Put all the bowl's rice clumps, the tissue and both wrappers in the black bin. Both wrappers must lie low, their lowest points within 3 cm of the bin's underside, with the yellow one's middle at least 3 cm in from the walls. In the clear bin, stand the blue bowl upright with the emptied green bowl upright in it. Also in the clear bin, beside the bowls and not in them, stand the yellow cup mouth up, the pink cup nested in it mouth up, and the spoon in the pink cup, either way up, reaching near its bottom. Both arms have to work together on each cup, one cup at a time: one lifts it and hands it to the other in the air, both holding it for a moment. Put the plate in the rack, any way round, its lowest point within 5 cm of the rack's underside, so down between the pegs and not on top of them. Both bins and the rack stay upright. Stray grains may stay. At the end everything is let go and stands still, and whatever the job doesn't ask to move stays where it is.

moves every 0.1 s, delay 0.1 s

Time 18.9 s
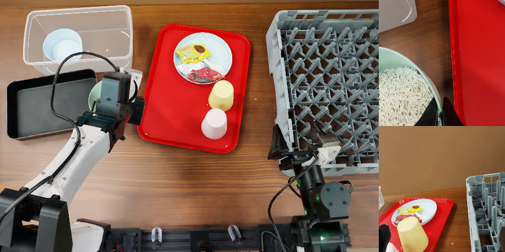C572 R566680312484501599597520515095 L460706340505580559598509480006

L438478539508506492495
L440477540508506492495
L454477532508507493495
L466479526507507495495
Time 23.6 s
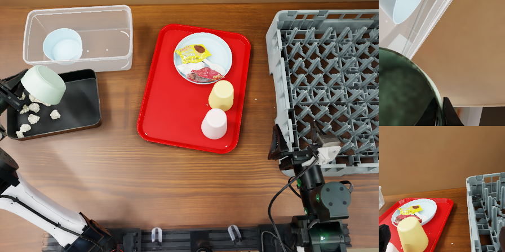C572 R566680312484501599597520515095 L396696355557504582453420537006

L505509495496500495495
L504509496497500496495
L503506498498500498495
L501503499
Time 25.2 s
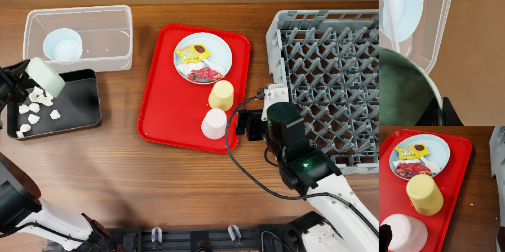C572 R543690330486570570599507514089 L402683359533538587490410543006

R455496545472502494500 L503448538496510554495
R463507540473501494500 L504453539495514553495
R469519536474500495500 L504463540494516552495
R482530523482500498500 L505481538493516551495
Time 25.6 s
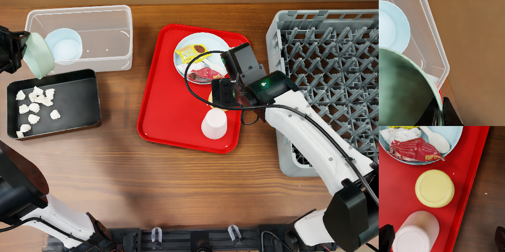C572 R532695341497593537599498512087 L408668370525560576536422551006

R490537514491500500500 L505490537493517550495
R496522505497500501500 L504503535491517549495
R499510502 L503513534491517549495
R502507500 L503526533490516548495
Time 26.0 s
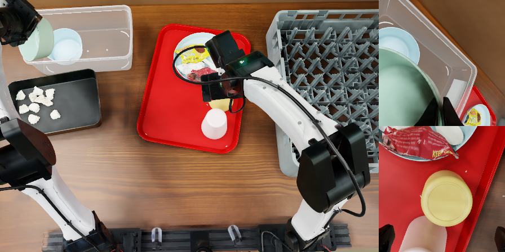C572 R529703344497595530599499513087 L413670379513575565570447548006

R502506500 L503533531489516548495
R502506500 L502539530489516547495
R502506500 L501542530488516547495
R502505500 L496550526490512538495
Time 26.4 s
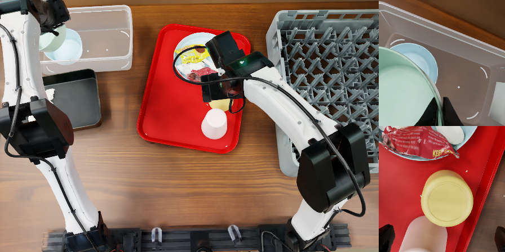C572 R529703344497595530599499513087 L420688390490586551595493532006

R501504500 L493556523492508530495
R501503500 L490547513494503519495
L490541506495501513495
L493522503498500509495
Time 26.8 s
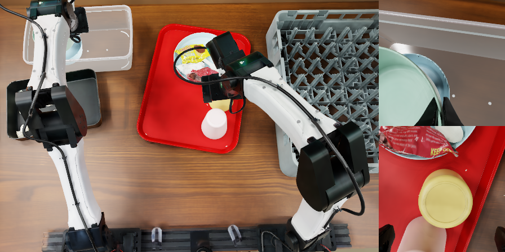C572 R530704344497596529599499513087 L419707396477586545596514523006

L495506502500499507495
L496497503501499505495
L497495504502499505495
L498494504502499505495
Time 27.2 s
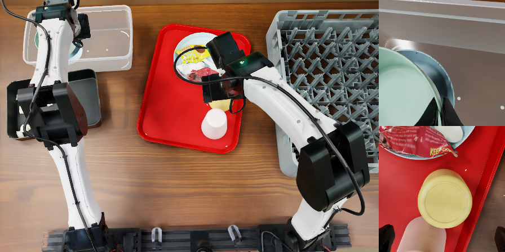C572 R530704344497596530599499512087 L419710396476586544596516522006

L498495504502499505495
L499496502501499504495
L500497502
L501497501
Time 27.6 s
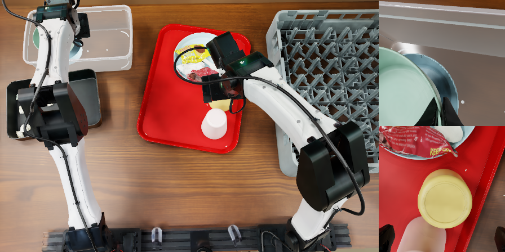C572 R530704344497596530599499512087 L418709396472585545595519524006

L501498501
L500498501
L500498501
hold
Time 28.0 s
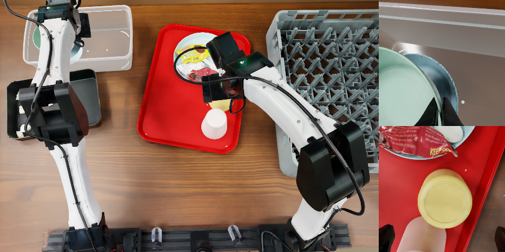C572 R530705344497596529599499512087 L418709396471585545595520524005

L501498501
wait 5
R499509503 L504494505507501500495
R499518506 L507489510512501500495
R500529508 L507510500505501500495
R500535509 L506521495501500499495
R500530507 L502513494
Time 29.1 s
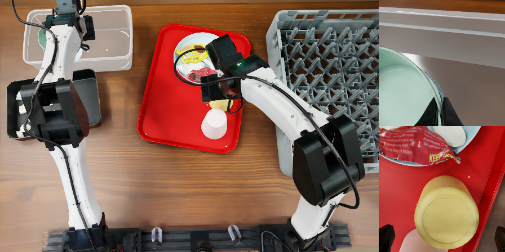C572 R529713348497595531599500511087 L420716400471581551595519524005

R500524505 L501505494499499499495
R500511502 L500498496
R500503501 L499497496
L499497496
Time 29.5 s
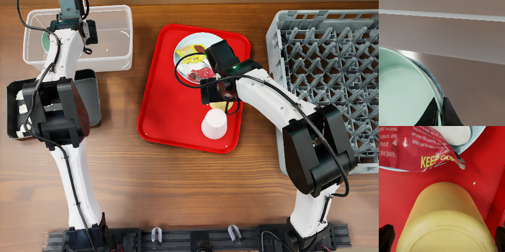C572 R529719349498596529599499511087 L420718399471581551595519524005

L499497496
L499497496
L499497496
L500497496
L500497496
L499497496
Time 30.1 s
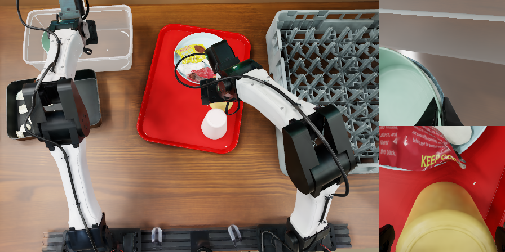C572 R529719349498596529599499512087 L420718399471581551595519524005

L499497497
L499497498
L499498499
L499498500
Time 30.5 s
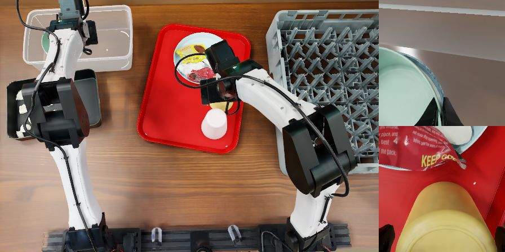C572 R529719349498596529599499512087 L420718398471582550595519524005

L499498500
L499498500
L499498500
L500498501
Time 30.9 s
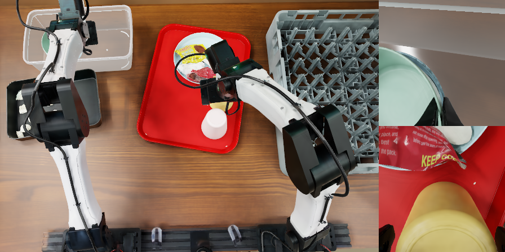C572 R529719349497596529599499512087 L420718398471582550595519524005

L500498501
L500498501
hold
L500498501
R500499501500500501460 L500498501501501500516
R500499501500500500460 L500498501501501500516
R499499501500500500460 L500499501501501500511
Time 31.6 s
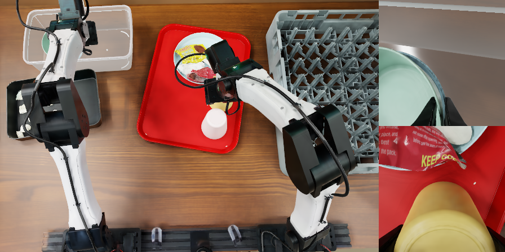C572 R529719349497596529599499512064 L420717398471582550595519524020

R499499501500500500460 L501500502
R499499501500500500460
R499499501500500500460
R496471507504500503490 L501468503504500499500
